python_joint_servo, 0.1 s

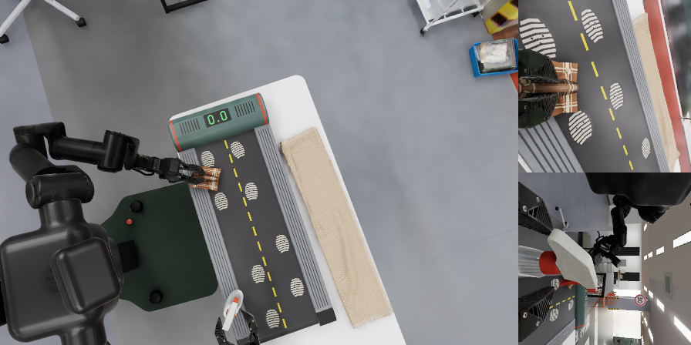R joints 95 -111 -45 -80 -94 -55 87, 332 -247 242, -15 99 -5, 99 15 0, 70. L joints 43 37 15 -148 36 47 1, 335 222 98, 71 -30 -64, -39 -92 0, 12. Camera 490 21 1477, 4 12 -99, 97 -25 1
right.servo_j([1.665, -1.938, -0.786, -1.389, -1.638, -0.952, 1.521])
right.gripper.move(0.070)
left.servo_j([0.747, 0.649, 0.254, -2.580, 0.625, 0.816, 0.022])
left.gripper.move(0.012)

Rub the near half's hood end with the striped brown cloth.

left.servo_j([0.687, 0.549, 0.281, -2.577, 0.672, 0.888, 0.132])
left.gripper.move(0.000)
